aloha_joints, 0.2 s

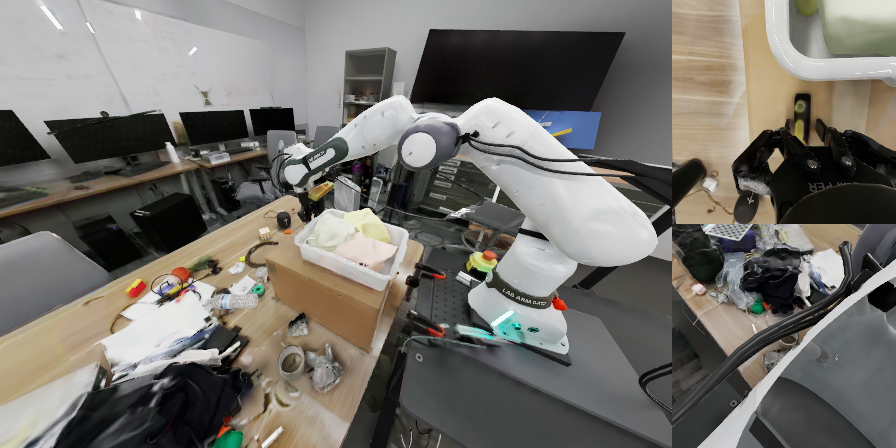R joints -4 58 -2 -64 -1 110 -4, 705 -70 280, -22 0 -97, 0 100 0, 42. Camera 272 515 789, 39 -72 -58, -87 -49 2
[-0.065, 1.013, -0.038, -1.120, -0.016, 1.922, -0.067, 0.42]

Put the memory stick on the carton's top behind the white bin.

[-0.062, 0.972, -0.038, -1.129, -0.017, 1.890, -0.065, 0.42]
